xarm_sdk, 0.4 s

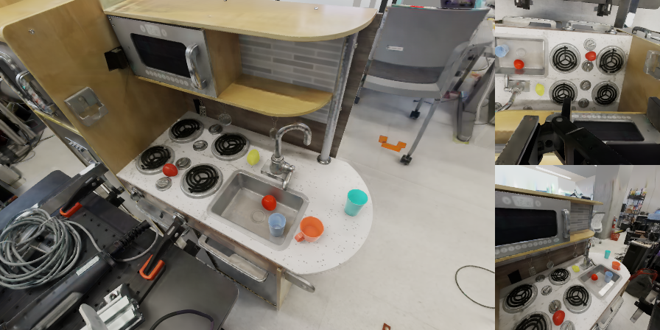R 442 61 577, 6 8 -99, -14 99 7, 77. Camera 287 -381 602, 50 41 -76, 55 -83 -9
arm.set_servo_cartesian([442.4, 61.1, 577.1, 175.9, 4.1, -172.1])
arm.set_gripper_position(740)

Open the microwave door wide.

arm.set_servo_cartesian([533.1, 45.9, 477.6, 173.1, 16.3, -175.8])
arm.set_gripper_position(580)
